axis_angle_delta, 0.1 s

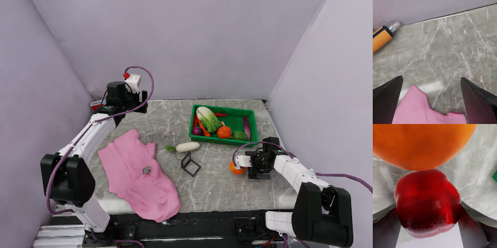R 263 -363 34, 29 11 -95, 96 -4 29, 75. L 524 216 241, 87 -20 -45, -24 -97 -5, 85. Camera -73 5 823, 62 -3 -79, -4 -100 1

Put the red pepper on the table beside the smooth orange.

right position: -0.3 -0.2 -0.2; rotation: 0.44 0.11 -0.89 1.0; gripper: 8.5
left position: 0.0 0.0 0.0; rotation: -0.25 -0.87 -0.43 0.1
